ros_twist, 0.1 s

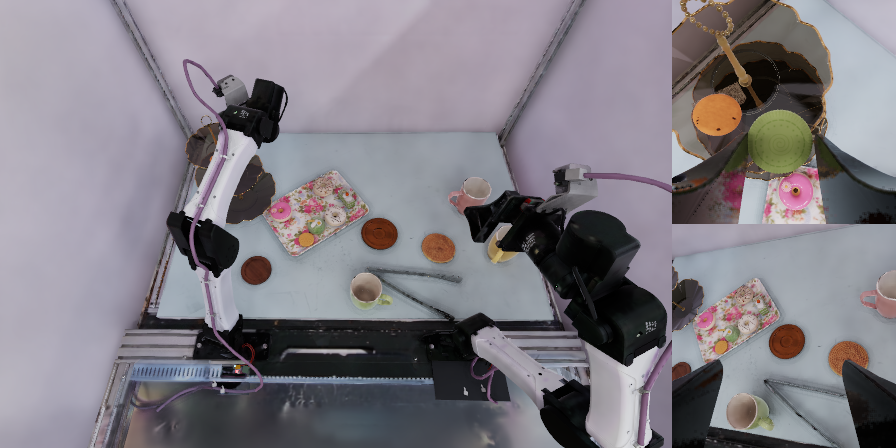R 156 -258 428, 94 20 -26, 12 -94 -31, 84. L 464 281 307, 60 63 -49, 70 -71 -6, 45. Camera -176 9 951, 51 2 -86, 1 -100 -2

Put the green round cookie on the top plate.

right_twist: {linear: {x: 0.000, y: 0.000, z: 0.000}, angular: {x: 0.00, y: 0.00, z: 0.00}}
right_gripper: {position: 0.084}
left_twist: {linear: {x: 0.015, y: 0.026, z: -0.019}, angular: {x: 0.06, y: 0.00, z: 0.00}}
left_gripper: {position: 0.040}
